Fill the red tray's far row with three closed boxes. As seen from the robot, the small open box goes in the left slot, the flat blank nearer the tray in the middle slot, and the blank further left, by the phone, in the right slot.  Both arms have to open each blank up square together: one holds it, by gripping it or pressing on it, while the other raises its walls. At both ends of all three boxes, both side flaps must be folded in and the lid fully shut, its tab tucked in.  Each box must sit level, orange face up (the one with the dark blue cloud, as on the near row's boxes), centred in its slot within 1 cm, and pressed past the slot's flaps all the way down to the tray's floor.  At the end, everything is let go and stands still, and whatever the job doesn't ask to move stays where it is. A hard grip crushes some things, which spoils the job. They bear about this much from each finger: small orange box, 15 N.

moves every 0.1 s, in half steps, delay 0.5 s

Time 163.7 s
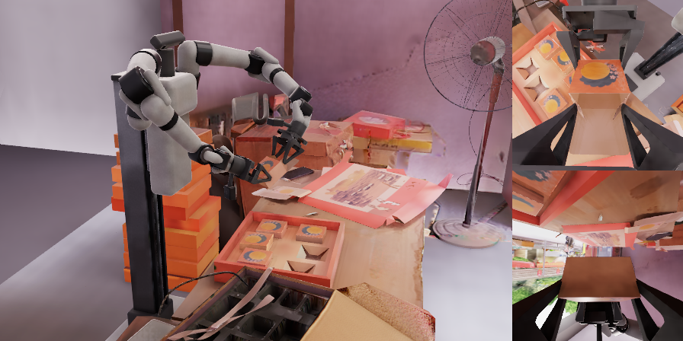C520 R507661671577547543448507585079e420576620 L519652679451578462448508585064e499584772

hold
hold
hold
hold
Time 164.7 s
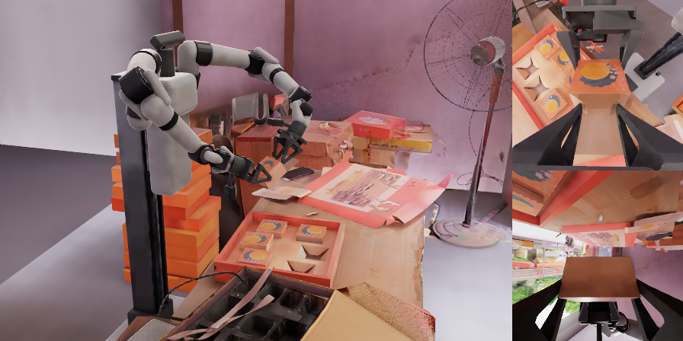C520 R507661671577547543448507585079e420576620 L519652679451578462448508585049e499584772

L499498503
L505488507
L510480511
L514476514
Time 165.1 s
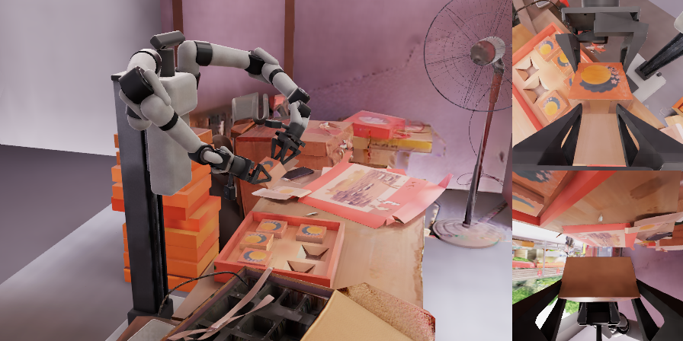C520 R507662671577547543448507585079e420576620 L517653678451578462447508585049e500584772

L517470513
L517472513
L521480516
L525484516
L528488518
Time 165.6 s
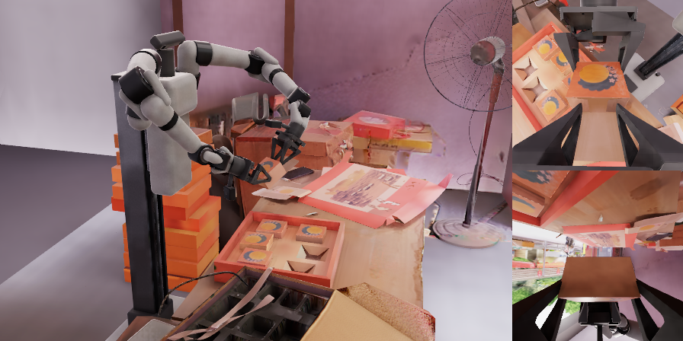C520 R507662671577547543448507585079e420576620 L517652679451578462448508585049e499584772

L526488518
L524490519
L524492519
L523492517
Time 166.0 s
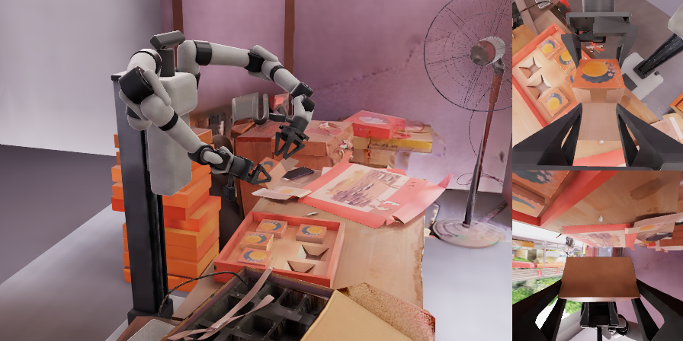C520 R507662671577547543448507585079e420576620 L521648681451579462448508585049e499583773

L523490517
L520502514
L517516513
L515524514
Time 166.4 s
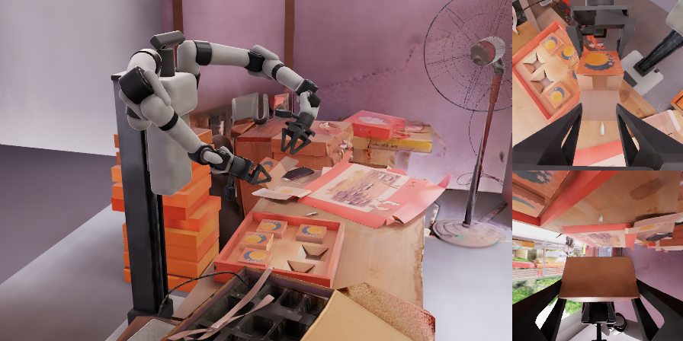C520 R507662671577547543448507585079e420576620 L526645684452579462448508585049e499582774

L515524512
L503520501
L489522493
L484518491
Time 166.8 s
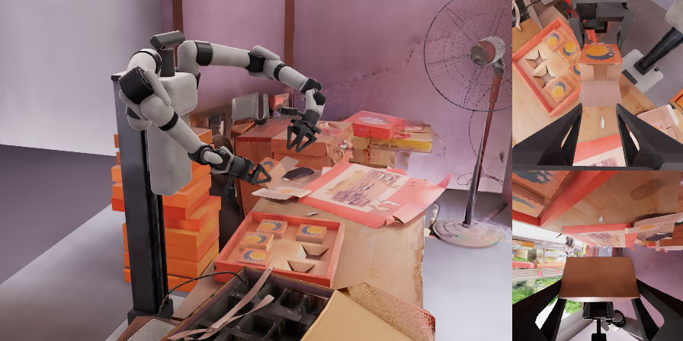C520 R507662671577547543448507585079e420576620 L531645687452579461447509584049e499583774

L483518489
L486518490
L486516490
L487514492
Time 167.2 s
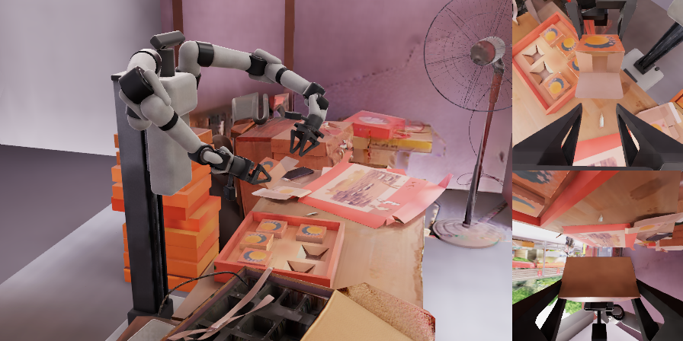C520 R507662671577547543448507585079e420576620 L533649688451578462447508584049e500586773

L487510494
L487510494
L505510502
L519510510
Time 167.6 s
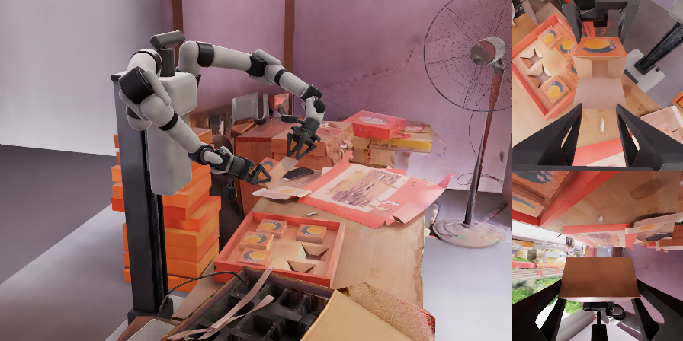C520 R507662671577547543448507585079e420576620 L530651686451578462447508585049e500587773

L522512515
L512516509
L501526502
L497530499
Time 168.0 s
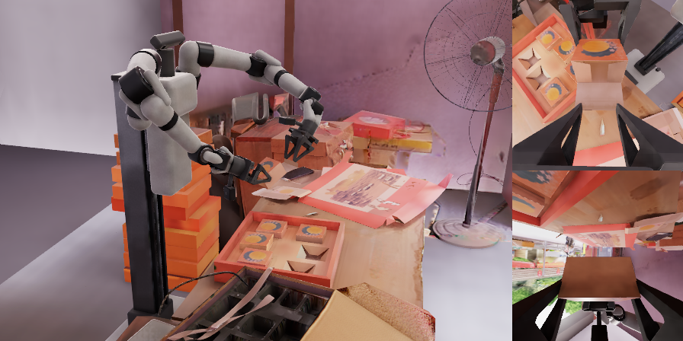C520 R507662671577547543448507585079e420576620 L529652685451578462448508585049e500587772

L492522495
L483512487
L481496488
L478484491
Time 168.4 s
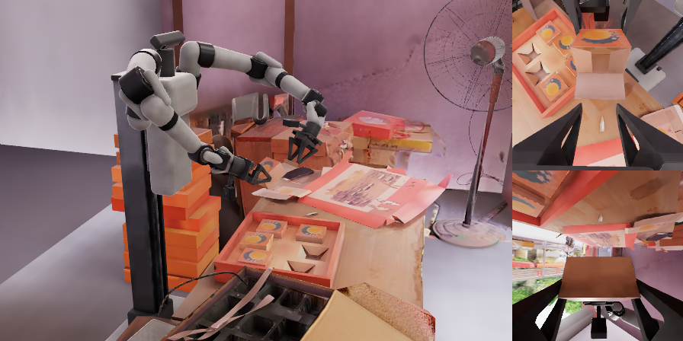C520 R507662671577547543448507585079e420576620 L532655687451578462447508584049e501589772

L474476488
L477486489
L485490493
L487484492
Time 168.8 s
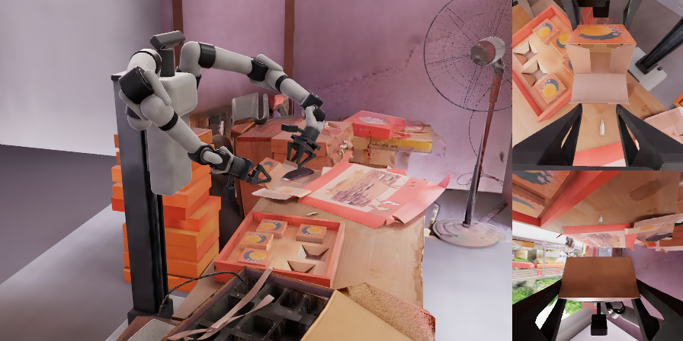C520 R507662671577547543448507585079e420576620 L531658686452579462446508584049e501590771

L483478489
L483480489
L481484490
L484486491
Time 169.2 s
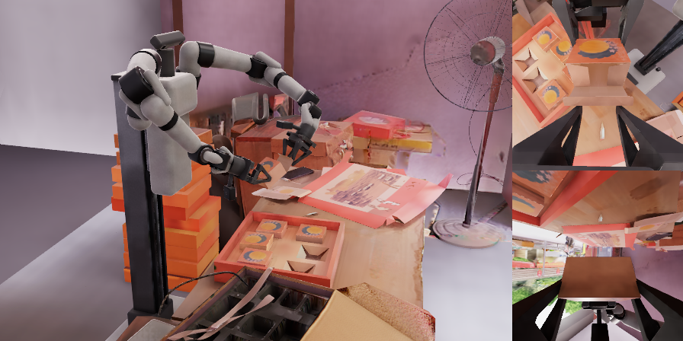C520 R507662671577547543448507585079e420576620 L526655684450578463448508585049e501588772

L489490493
L492496495
L495498498
L495496498
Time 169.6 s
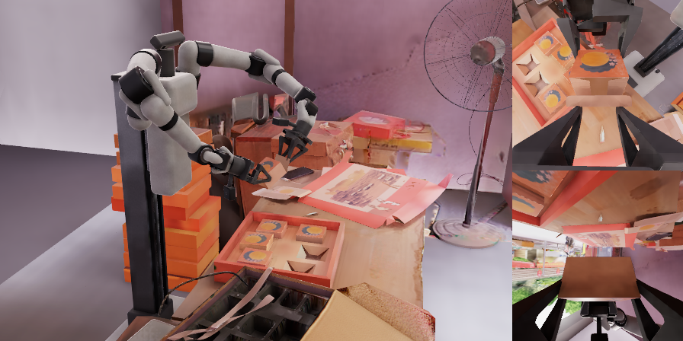C520 R507662671577547543448507585079e420576620 L523652682450578463448508585049e500585772

L501484502
L504474505
L507468508
L505474509
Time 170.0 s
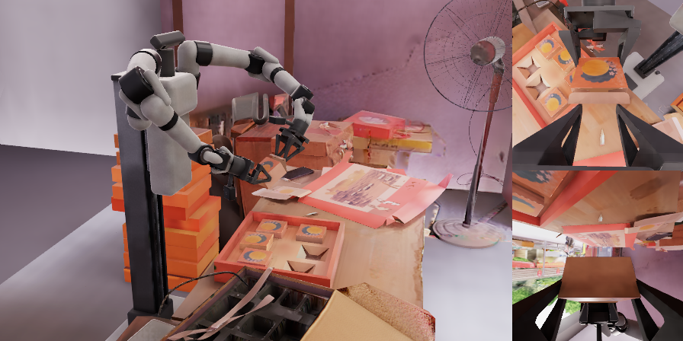C520 R507662671577547543448507585079e420576620 L520650680451578463448508585049e499584773

L499470503
L491470499
L489468498
L489468498
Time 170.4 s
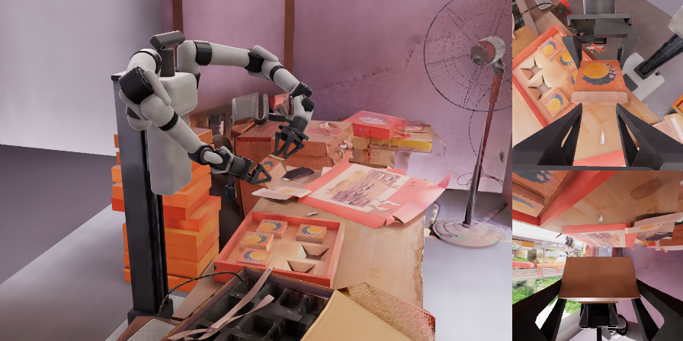C520 R507662671577547543448507585079e420576620 L520647680451578462448508585049e499582773

L494478500
L488488496
L481496490
L475496484e501504502
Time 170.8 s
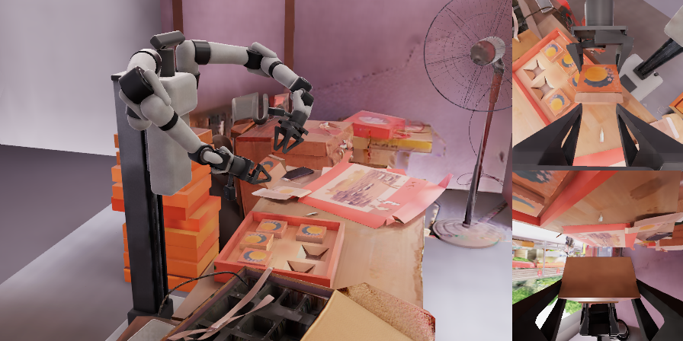C520 R507662671577547543448507585079e420576620 L519643680451578462448508585049e498580774

L486500490e501506502
L490510491
L495520491
L490526491
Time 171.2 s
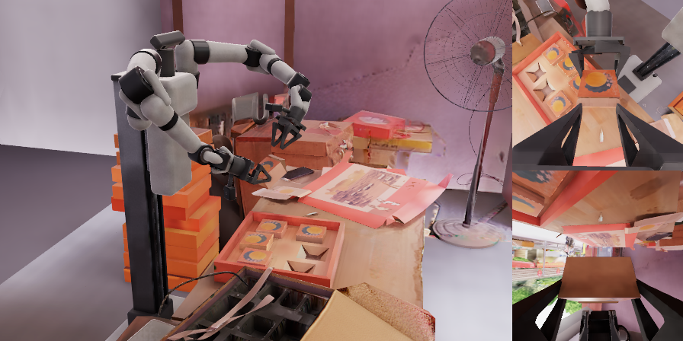C520 R507662671577547543448507585079e420576620 L517639679451579462448508585049e497578774

L487520494
L500520500
L512522504
L515528505
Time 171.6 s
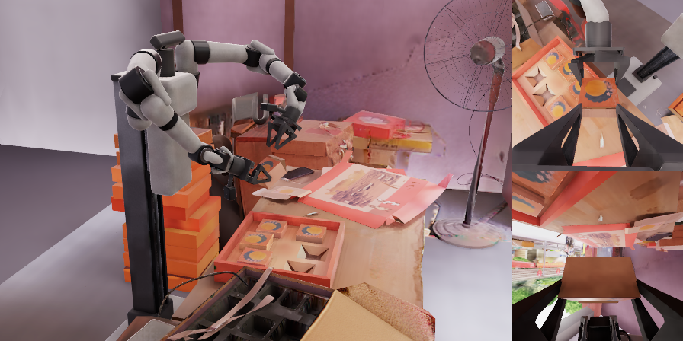C520 R507662671577547543448507585079e420576620 L513639677451578462448508585049e497578774

L513526506
L510522503
L507520502
L504516501
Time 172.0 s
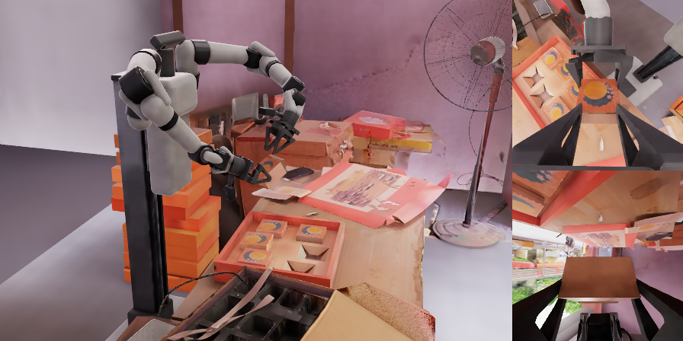C520 R507662671577547543448507585079e420576620 L512643676451578462448508585049e498580774

L503512501
L498500501
L493488498
L493486498
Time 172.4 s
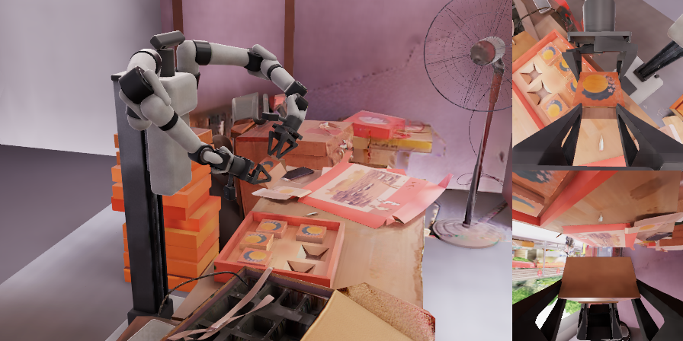C520 R507662671577547543448507585079e420576620 L515647677451578462447508585049e499582773

L505482502
L517480511
L518476515
L521472516
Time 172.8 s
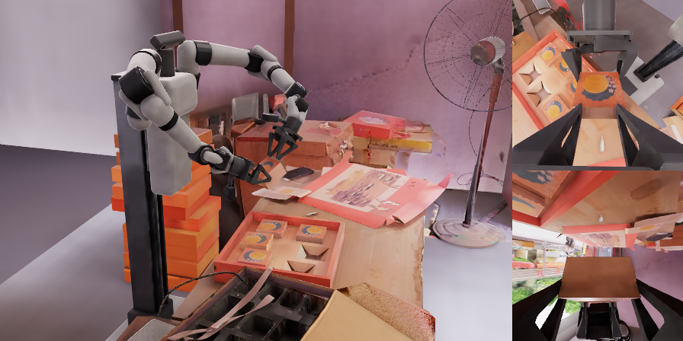C520 R507662671577547543448507585079e420576620 L514647677450578462448508585049e499582773

L512480509
L511490507
L512494509
L513494508
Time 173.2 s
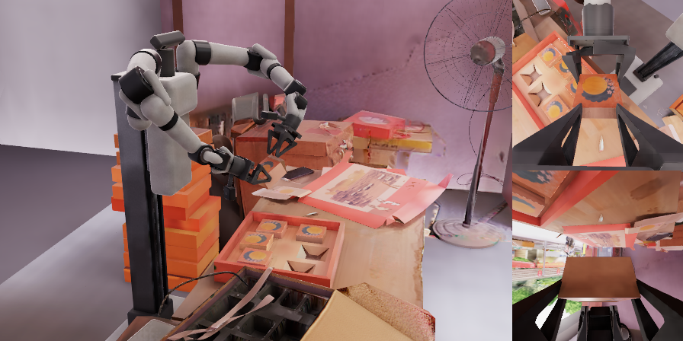C520 R507662671577547543448507585079e420576620 L514645677451578462448508585049e498581774

L512496509
L510498509
L510498509
L510498509
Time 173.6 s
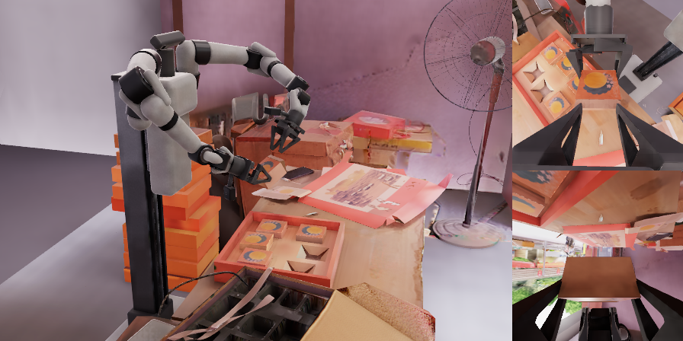C520 R507662671577547543448507585079e420576620 L516642679451579462447508585049e498580774

L510498509
L510498509
L510498509
L510498509
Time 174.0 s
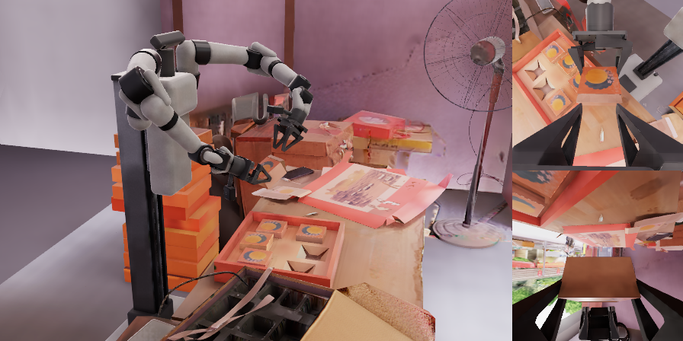C520 R507662671577547543448507585079e420576620 L519641680451579462448508585049e498580775

L510500509
L512500510
L510500511
L507498508
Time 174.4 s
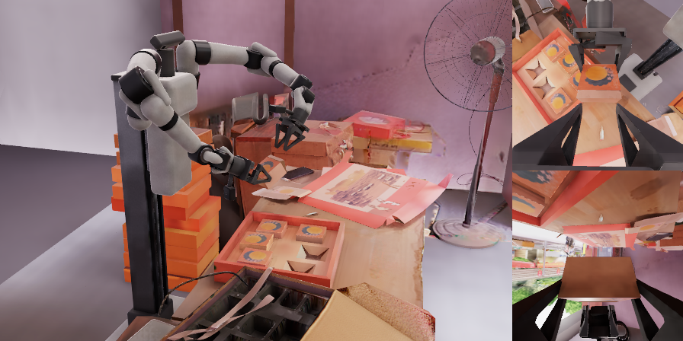C520 R507662671577547543448507585079e420576620 L521641681451579462447508585049e498580775

L504498505
L503498503
L501500504
L501500504
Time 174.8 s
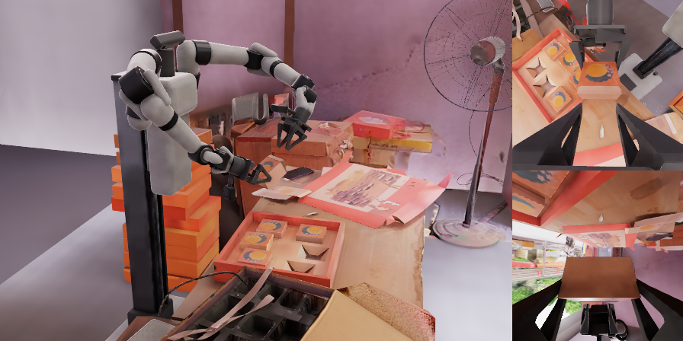C520 R507662671577547543448507585079e420576620 L522641682451578462447508585049e498581775

hold
hold
hold
hold
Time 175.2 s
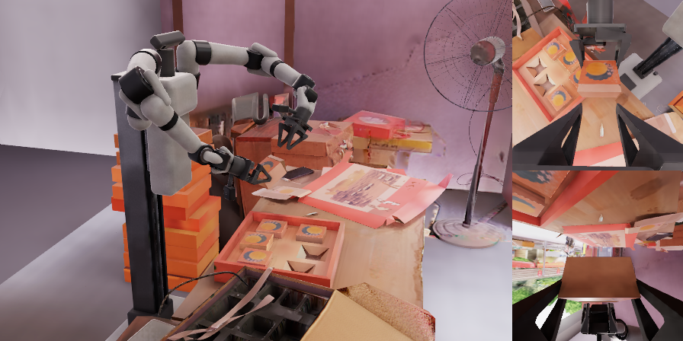C520 R507662671577547543448507585079e420576620 L523641682451578462447508585049e498581775

L492504495
L483506487501500504500
L479508484
L479508484
L479510484499500504500
L481508483
L487506488
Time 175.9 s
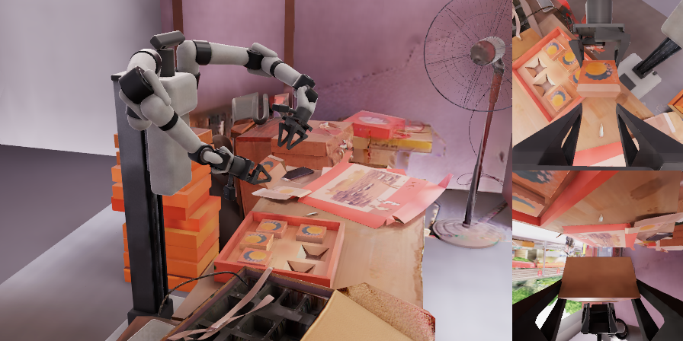C520 R507662671577547543448507585079e420576620 L523641683451578462448508585049e498581775

L488508490
L490510489
L485512488
L488510490
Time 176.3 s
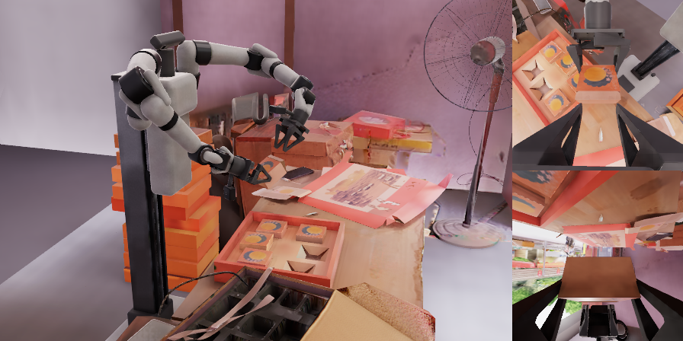C520 R507662671577547543448507585079e420576620 L520642680449578463448506585049e498581774

L488510491
L490510491
L488512491
L488510491
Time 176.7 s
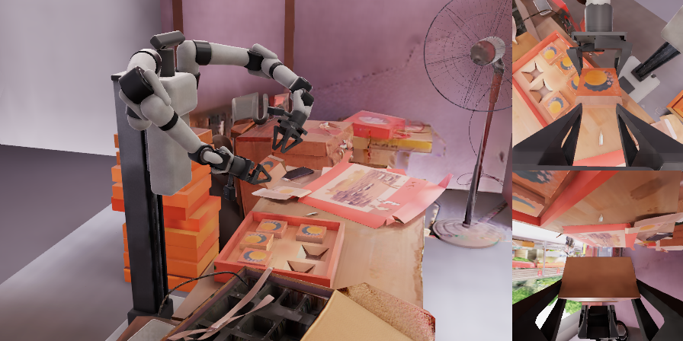C520 R507662671577547543448507585079e420576620 L518643679449577463448506585049e499582774

L491510493
L495512493
L496514495
L497516497
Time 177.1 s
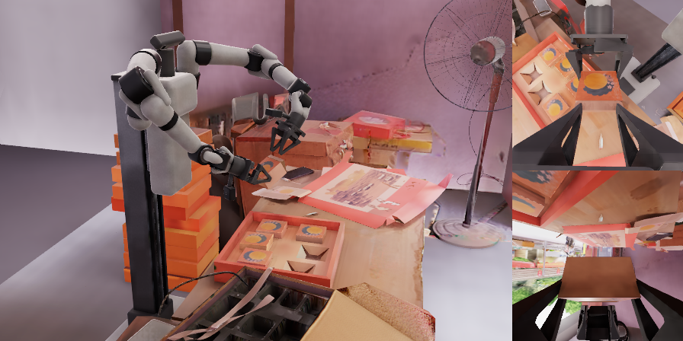C520 R507662671577547543448507585079e420576620 L516644678448577463448506585049e499582773

L499514498
L499512498
L501514497
L504514499
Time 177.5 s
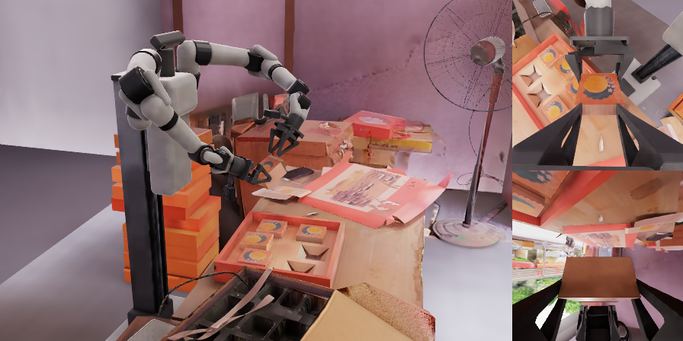C520 R507662671577547543448507585079e420576620 L515644677448577463448506585049e499582773

L502512499
L499508498
L499506498
L499506498
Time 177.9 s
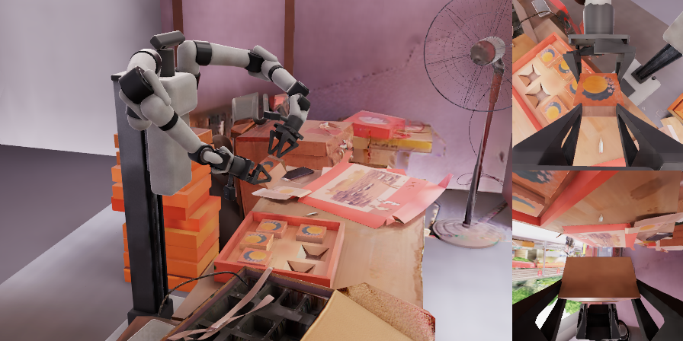C520 R507662671577547543448507585079e420576620 L515646677448577463448506585049e499583773

L499506498
L499504498
hold
hold
hold
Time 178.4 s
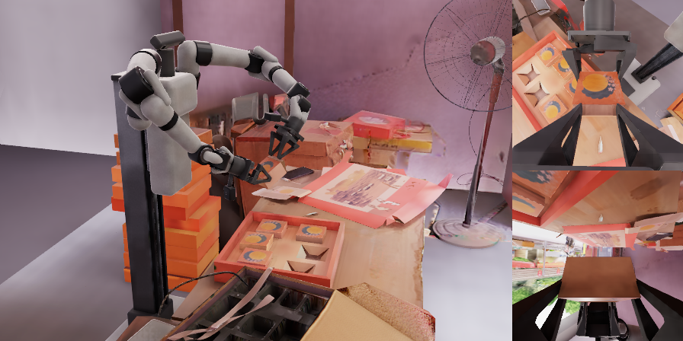C520 R507662671577547543448507585079e420576620 L515647677448577463448506585049e499583773

hold
L498494501
L496488501
L506482504
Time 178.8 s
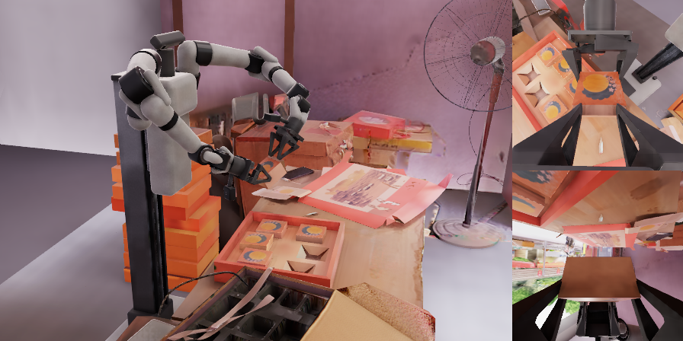C520 R507662671577547543448507585079e420576620 L515647677448577463448506585049e499583772

L516476509
L522474515
L519474512
L519486510
L519496512
L522500513
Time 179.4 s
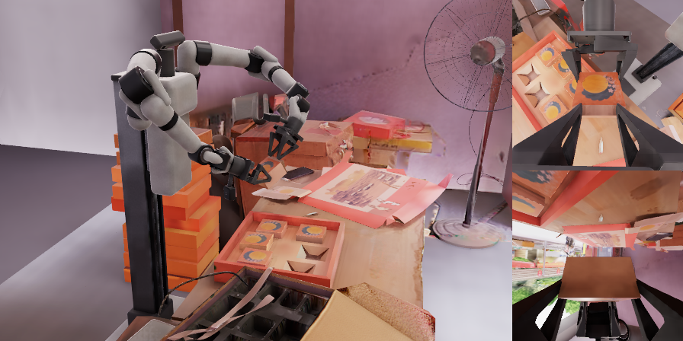C520 R507662671577547543448507585079e420576620 L515647677448577463448506585049e499583773

L515504512
L512512509
L510516505
L508520504
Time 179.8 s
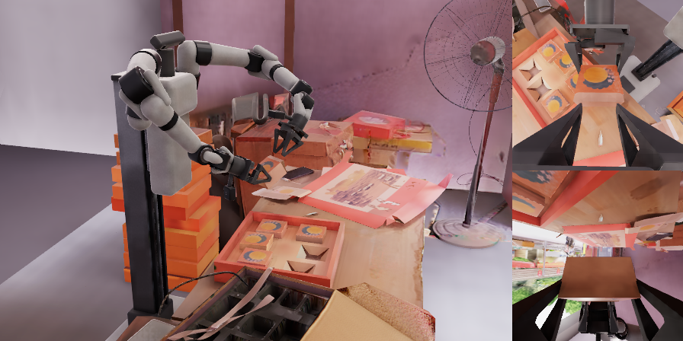C520 R507662671577547543448507585079e420576620 L520645680449578463447506585049e499583773

L504510501
L495506493
L487508488
L479508484
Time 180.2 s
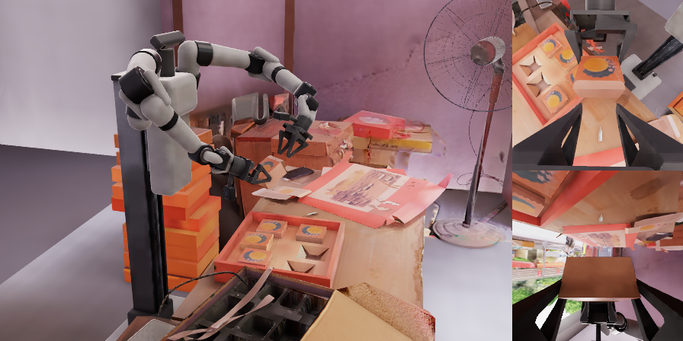C520 R507662671577547543448507585079e420576620 L523647682449577462447506584049e499584773

L474506482
L483502489
L488502490
L485504488
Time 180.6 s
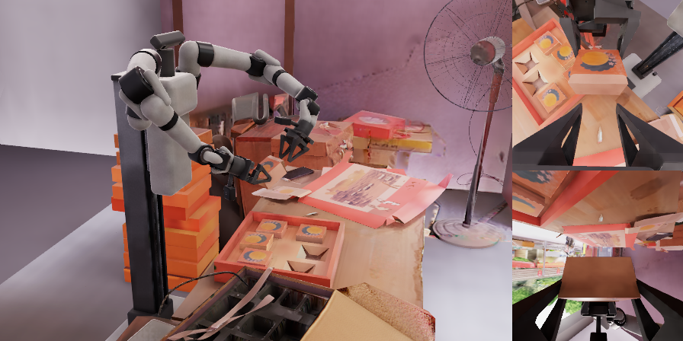C520 R507662671577547543448507585079e420576620 L524651683449577463447505585049e500587773

L481506488
L483504487
L493500492
L493498492
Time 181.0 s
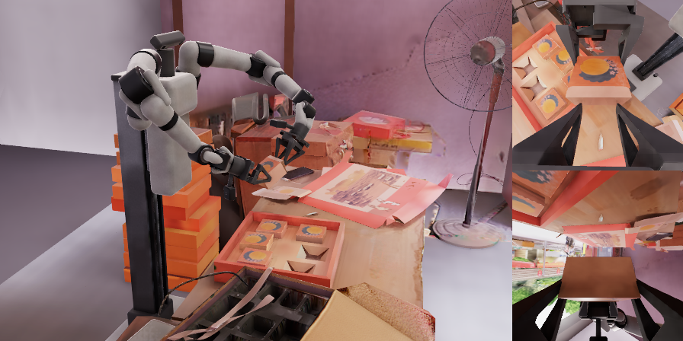C520 R507662671577547543448507585079e420576620 L520653680448577463448506585049e500587772

L502492499500500500509
L510484505500500500509
L517480511498500501506
L520476514
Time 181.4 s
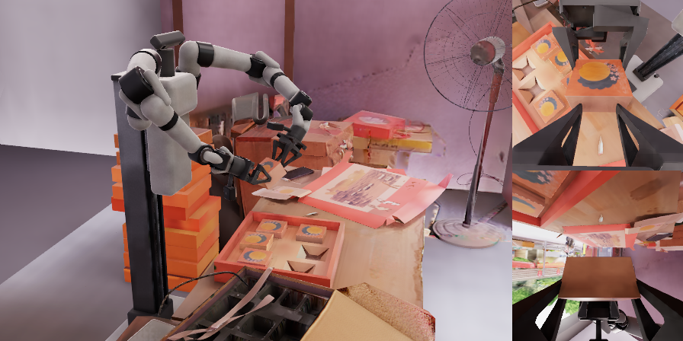C520 R507662671577547543448507585079e420576620 L518655678448577463447506585049e500587772

L519476512
L513474508501502502513
L509466507501502502513
L513458506498500501507
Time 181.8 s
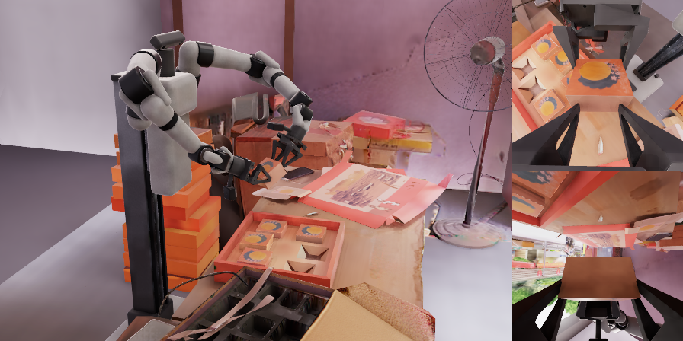C520 R507662671577547543448507585079e420576620 L518655679449577463447506585056e500587772

L513458506
L509466507
L505476502
L503484501
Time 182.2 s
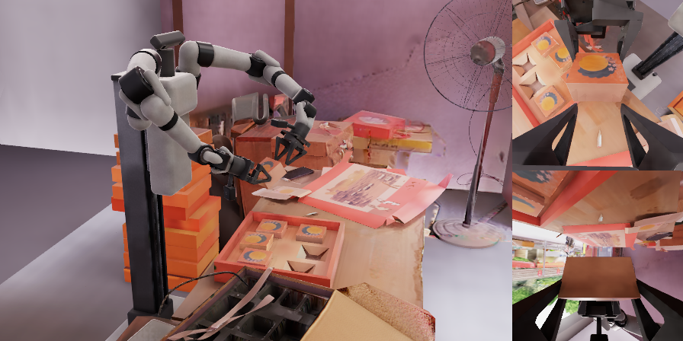C520 R507662671577547543448507585079e420576620 L521652681449578463447505585065e500587773

L500486500
L500486500
L500486500
L500486500
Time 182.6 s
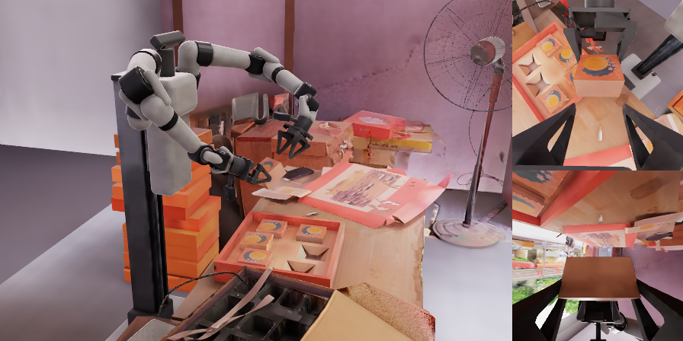C520 R507662671577547543448507585079e420576620 L523648682449578463447506585068e500585773

L500490500
L500496500
hold
hold
hold
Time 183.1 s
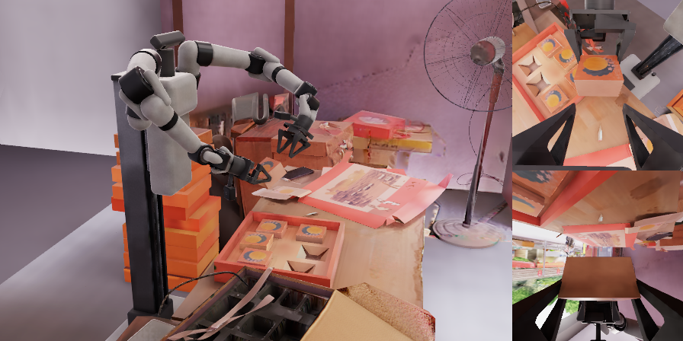C520 R507662671577547543448507585079e420576620 L523647682448577463447506585068e499585773

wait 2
R507500489501502504500 L502502510503500497500
R513500478503504508500 L504506518504500492500
R515500471503506508500 L509508524505500490500
R513504466501508508500 L507514525507500489500
R512504468502508510500 L506516523505500490500
R514502467503506509500 L507512521505500490500
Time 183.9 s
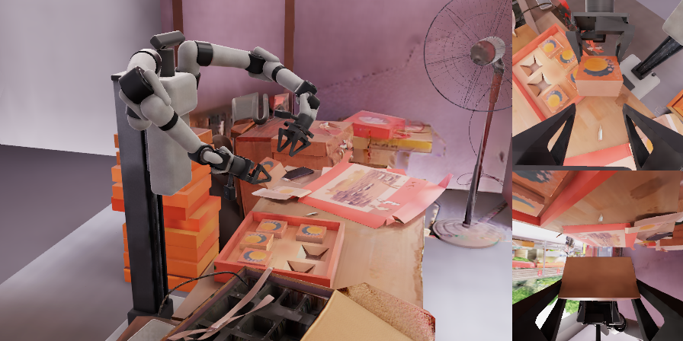C520 R508662671577547543448507585079e420576620 L524646683449577463447506585068e499584774

R514500469503506508500 L511512524505498490500
R507502478501506504500 L507510514504498492500
R505504479502506506500 L505510515501502491500
R509504473503506508500 L506512517500506489500
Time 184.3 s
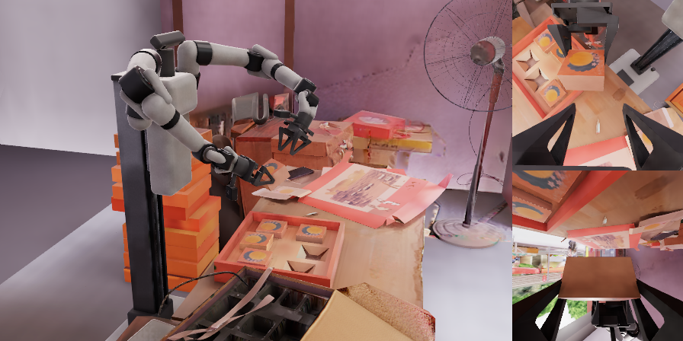C520 R510662667576551541452502588079e420576620 L525646687452581465448506585068e498582776

R516504467501508508500 L508514523500506489500
R514504467502508510500 L509514524501504491500
R513504472503506509500 L506514523501504491500
R513502472503506508500 L506514523500506489500
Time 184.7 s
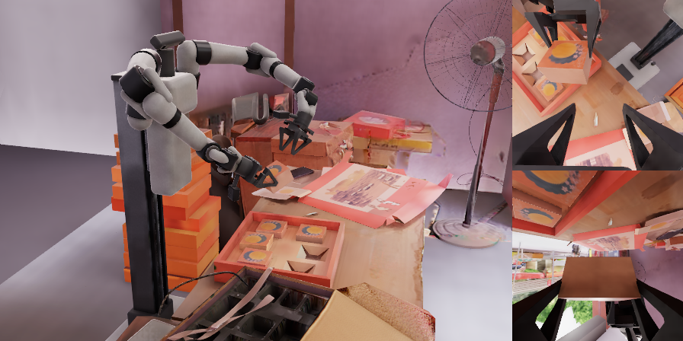C520 R513662662575553539455498589079e420575620 L526647690456584468449506586068e497581777

R513506472503508508500 L506514523500506489500
R507506483502504506500 L505510515502502493500
R509504484502504506500 L505510513500504494496
R509508478503506508500 L506512517499506492500
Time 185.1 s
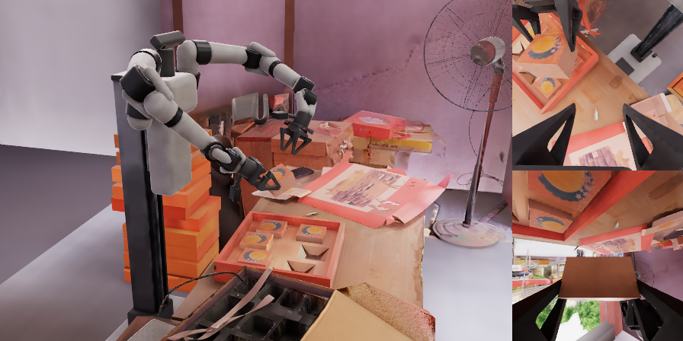C520 R516662656574557536460494592079e421575620 L527649694460586470453509588068e496580779

R513506472503508508500 L508514523499506492500
R509510473503508509500 L506514523499506492500
R510510475503508509500 L506516523499506492500
R511510473501508508500 L504518524499506492500
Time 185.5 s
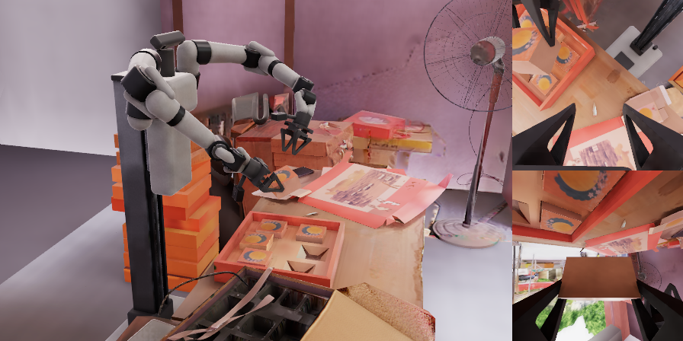C520 R518662652573559533464492593079e422575620 L528650698463588471456511589068e495580781

R511510473503508508500 L504518522499508492500
R507508485502504506500 L501514515499504496500
R507510485502506506500 L503514514499504496500
R510510480503508508500e504514494 L505516519498506494500
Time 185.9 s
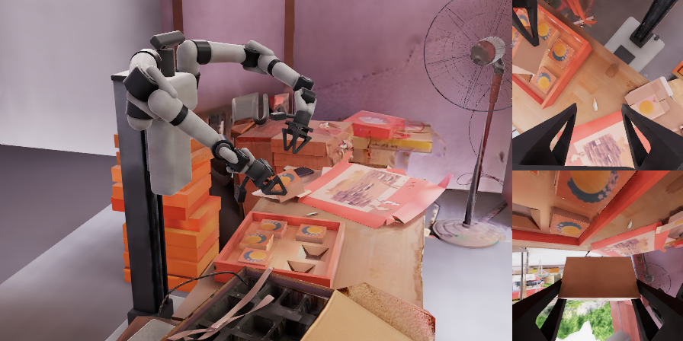C520 R521662647571563530470489595079e423575620 L530651702467590473463514592065e494579783

R513510470501510508500e506514494 L506516523500506494500
R507516468501510508500 L509516524500506494500
R507520461501512508500 L508516523497508492500
R513514470501510508500 L506516523497506492500
